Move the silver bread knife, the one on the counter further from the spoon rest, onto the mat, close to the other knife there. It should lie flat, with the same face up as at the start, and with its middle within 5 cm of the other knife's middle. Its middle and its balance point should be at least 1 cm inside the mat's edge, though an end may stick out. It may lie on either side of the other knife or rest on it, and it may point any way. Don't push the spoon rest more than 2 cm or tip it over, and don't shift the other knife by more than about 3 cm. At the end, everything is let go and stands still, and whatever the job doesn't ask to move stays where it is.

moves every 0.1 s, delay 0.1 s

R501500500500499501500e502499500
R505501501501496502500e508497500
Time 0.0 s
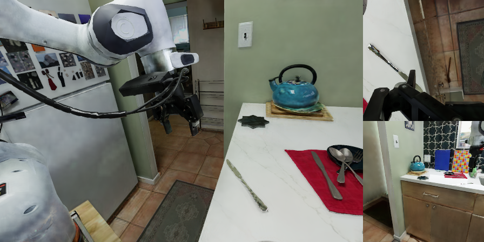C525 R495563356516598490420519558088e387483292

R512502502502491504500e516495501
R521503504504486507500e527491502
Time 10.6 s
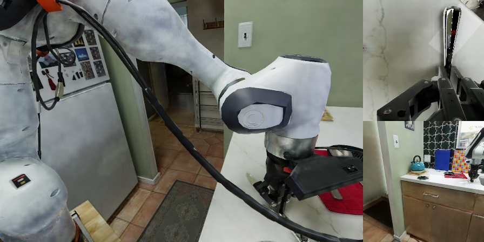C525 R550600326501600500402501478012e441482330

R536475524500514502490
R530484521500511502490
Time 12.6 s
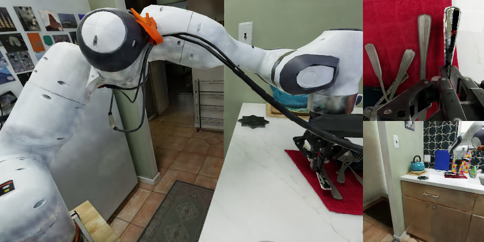C525 R588594350503600498405503531012e467507350

R503521510503500503490
R503521510503500503490
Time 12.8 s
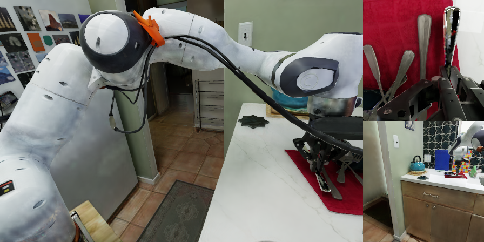C525 R588596350502600497405503531012e467508350

R503522510503500503490
R504520510503500502490
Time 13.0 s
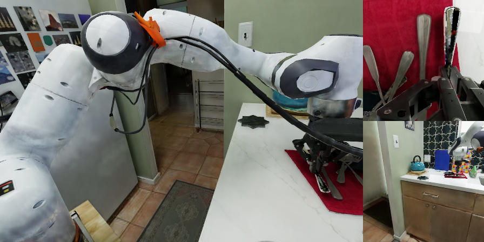C525 R587597350502600497405502531012e468508351

R504518509503500502490
R505516509503500502490
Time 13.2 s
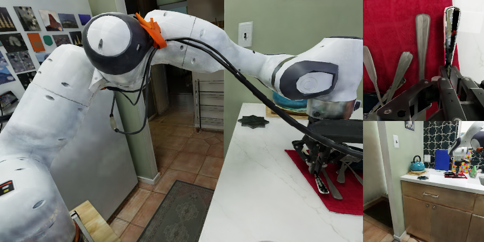C525 R587598351501600497405502531012e468508351

R505515509503500502490
R505514509503500502490
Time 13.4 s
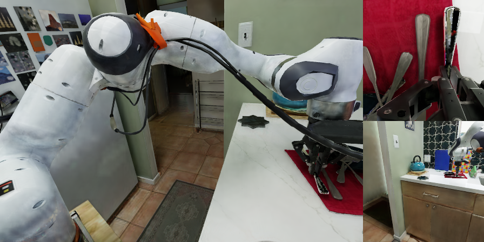C525 R587598351501600497405502531012e468508351

R505514509503500502490
R504513507
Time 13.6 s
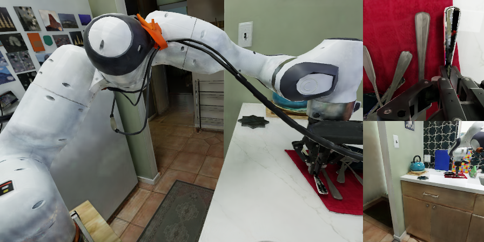C525 R588599351501600498405501531012e469509351

R503509504
R501504502
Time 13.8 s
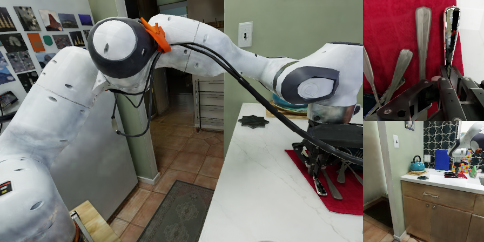C525 R588601352500600499405501532012e470511351

hold
R498498501
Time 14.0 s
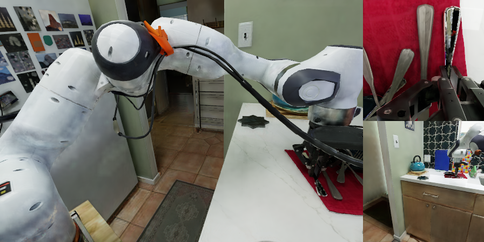C525 R589602353500600499405500532012e471512351

R497498500
R498499500
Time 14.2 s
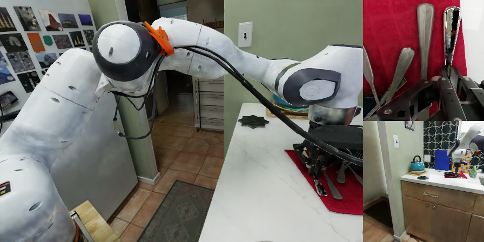C525 R589602353500600500405500532012e471512351

R498499500
R498499499
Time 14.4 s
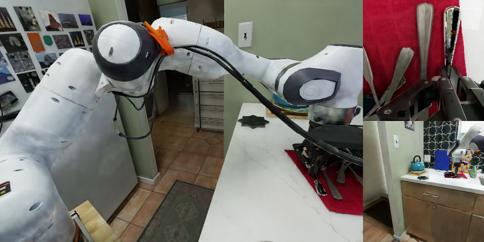C525 R589602353499600500405499532012e471512351

R498499499
R498499499
R498499499
R498499499
R499498500500499500514
R499497500500499500511
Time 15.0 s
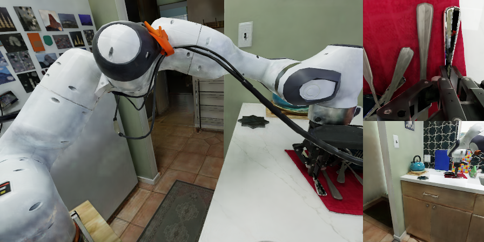C525 R589602353499600500405499531012e471512351

R499497500500500500511
R498497500
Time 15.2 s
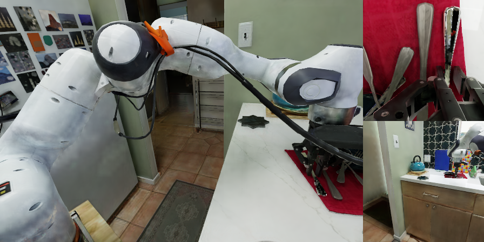C525 R589602353499600500405499531022e471512351

R498489500
R498481500
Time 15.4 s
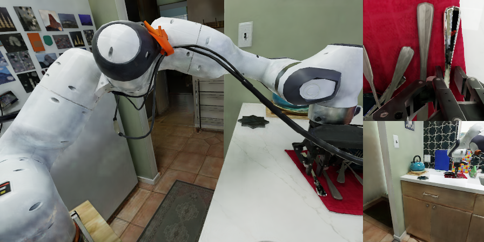C525 R589601353499600500405499531023e471512351

R498460499
R499441499
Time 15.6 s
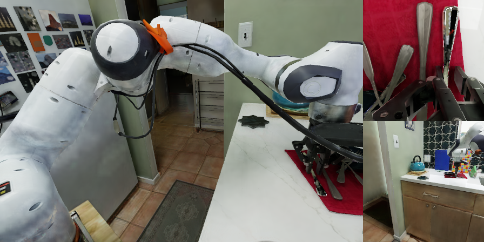C525 R589599353499600500405499531023e470511350

R499428498
R499421497
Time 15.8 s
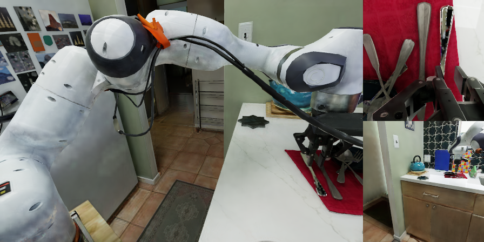C525 R589591354499600501405499530023e470509349

R499444496
R500470496497502500500
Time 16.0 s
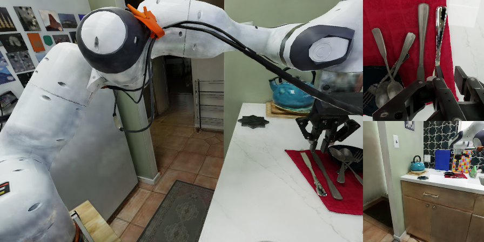C525 R588579354499600503404499529023e469506347

R501492495497502500500
R501504496496503500500
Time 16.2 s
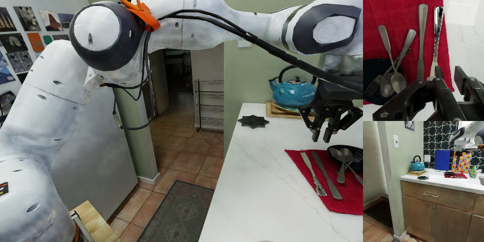C525 R588573354500600503404499529023e468505346

R501506496496503500500
R501506497496502500500
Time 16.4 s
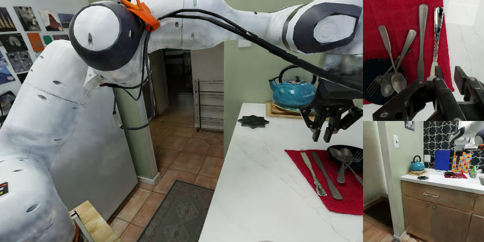C525 R588573354500600503404499529023e468505345

R501505498497502500500
R501503500
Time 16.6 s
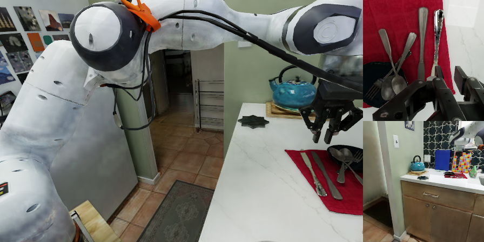C525 R588574353499600501405499530023e468505346

hold
R502499501
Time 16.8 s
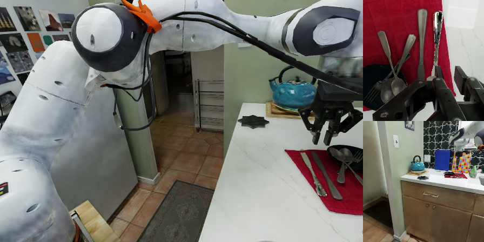C525 R588574353499600500405499531023e468506346

R502498501
R502498500
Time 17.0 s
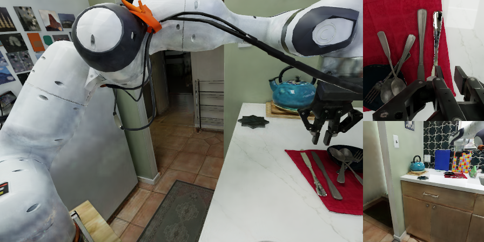C525 R588574353499600500405499531023e468506346

R502499500
R502499500
hold
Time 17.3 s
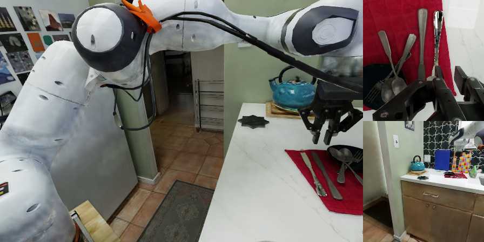C525 R588574353499600500405499531023e468506346

hold
hold
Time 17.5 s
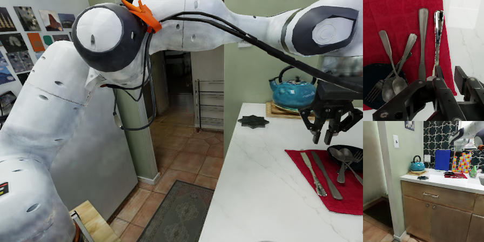C525 R588574353500600500405500531023e468506346

hold
hold
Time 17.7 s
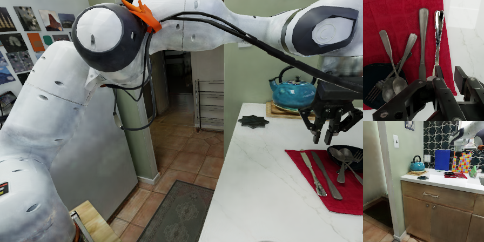C525 R589574353500600500405500531023e468506346

hold
hold
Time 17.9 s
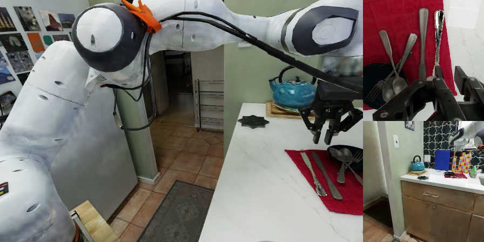C525 R589574353500600500405500531023e468506346

hold
hold
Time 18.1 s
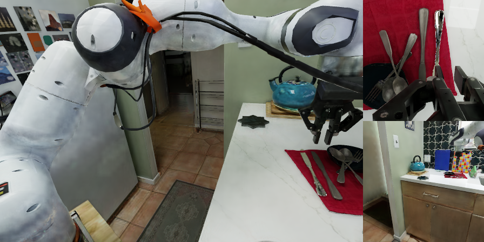C525 R589574353500600500405500531023e468506346

hold
hold
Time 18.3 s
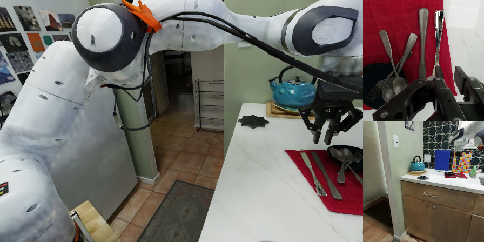C525 R589574353500600500405500531023e468506346

hold
hold
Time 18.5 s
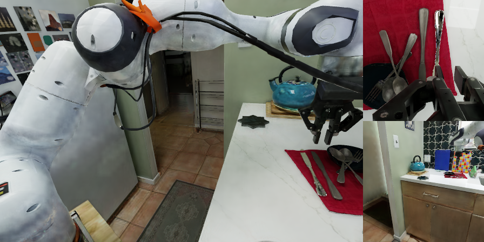C525 R589574353500600500405500531023e468506346

done
